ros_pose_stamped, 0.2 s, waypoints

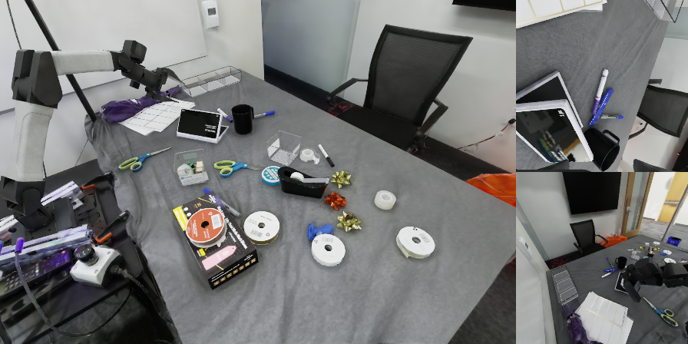R 553 240 183, 72 9 -69, 65 25 72, 73. Camera 273 -728 608, 40 62 -67, 81 -58 -5
pose: {position: {x: 0.5527, y: 0.2400, z: 0.1832}, orientation: {x: 0.548, y: 0.736, z: 0.275, w: 0.286}}
gripper: {position: 0.0726}

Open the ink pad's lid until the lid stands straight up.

pose: {position: {x: 0.5611, y: 0.2077, z: 0.1382}, orientation: {x: 0.477, y: 0.839, z: 0.145, w: 0.220}}
gripper: {position: 0.0737}
